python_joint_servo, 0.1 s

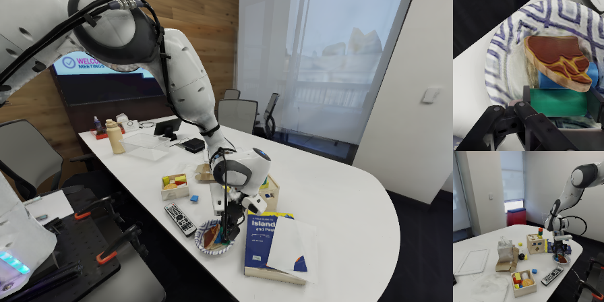R joints -20 56 -8 -103 17 136 -1, 450 -230 36, -29 24 -92, 65 76 -1, 60. Camera 114 -529 591, 70 57 -43, 63 -77 -1
arm.servo_j([-0.356, 0.973, -0.140, -1.798, 0.291, 2.374, -0.023])
arm.gripper.move(0.060)

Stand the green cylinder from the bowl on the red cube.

arm.gripper.move(0.020)
